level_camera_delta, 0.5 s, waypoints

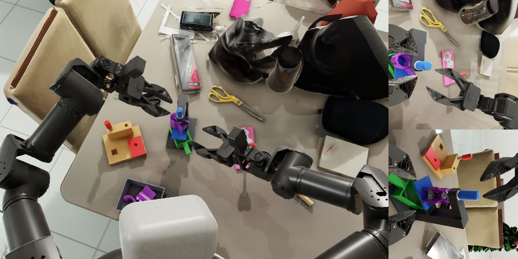R 30 1035 457, -71 42 56, 62 0 78, 55. L -70 933 513, 76 64 -10, -13 0 -99, 36. Camera 1164, 1 91 42, 100 -1 0

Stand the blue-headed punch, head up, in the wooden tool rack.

R500500500500500500499 L533516495504501526501
